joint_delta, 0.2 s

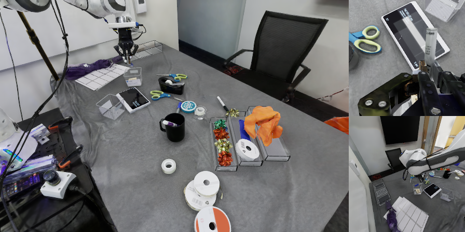R joints 27 50 0 -66 -17 86 -29, 587 209 170, -31 -48 -82, -84 54 1, 13. Camera 265 -714 605, 40 62 -67, 81 -59 -6

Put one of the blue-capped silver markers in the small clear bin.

R500527498499501526509487
